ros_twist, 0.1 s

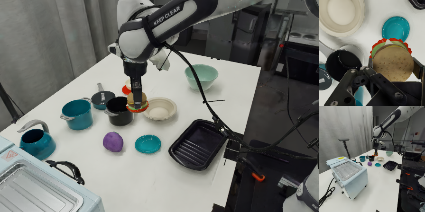R 603 -78 184, 1 2 -100, -57 82 1, 67. Camera 257 481 682, 33 -71 -62, -91 -42 0

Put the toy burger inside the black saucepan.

twist: {linear: {x: 0.073, y: -0.035, z: -0.008}, angular: {x: 0.01, y: -0.03, z: 0.14}}
gripper: {position: 0.028}
